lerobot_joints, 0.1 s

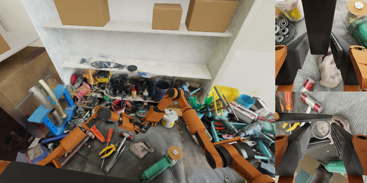R joints 149 -104 -104 -33 30 91 5, 494 30 182, -11 40 -91, 24 -88 -41, 32. L joints -102 -92 125 -92 -34 68 41, 493 33 173, 18 -68 -71, -96 -27 1, 31. Torso joints 408. Base. Head 8 44. Camera 55 10 927, 71 10 -69, 14 -99 0
{"right_j1.pos": 149.1, "right_j2.pos": -103.6, "right_j3.pos": -104.2, "right_j4.pos": -33.4, "right_j5.pos": 29.6, "right_j6.pos": 91.4, "right_j7.pos": 5.1, "right_grip.pos": 44, "left_j1.pos": -102.0, "left_j2.pos": -91.8, "left_j3.pos": 124.6, "left_j4.pos": -92.2, "left_j5.pos": -34.3, "left_j6.pos": 68.4, "left_j7.pos": 40.6, "left_grip.pos": 43, "t1.pos": 408.4, "forward.pos": 0.0, "left.pos": 0.0, "turn_left.pos": 0.0, "pan.pos": 7.9, "tilt.pos": 44.0}

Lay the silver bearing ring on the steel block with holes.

{"right_j1.pos": 149.1, "right_j2.pos": -103.6, "right_j3.pos": -104.2, "right_j4.pos": -33.4, "right_j5.pos": 29.6, "right_j6.pos": 91.5, "right_j7.pos": 5.1, "right_grip.pos": 65, "left_j1.pos": -102.0, "left_j2.pos": -91.8, "left_j3.pos": 124.6, "left_j4.pos": -92.2, "left_j5.pos": -34.4, "left_j6.pos": 68.4, "left_j7.pos": 40.7, "left_grip.pos": 0, "t1.pos": 408.4, "forward.pos": 0.0, "left.pos": 0.0, "turn_left.pos": 0.0, "pan.pos": 7.9, "tilt.pos": 43.9}
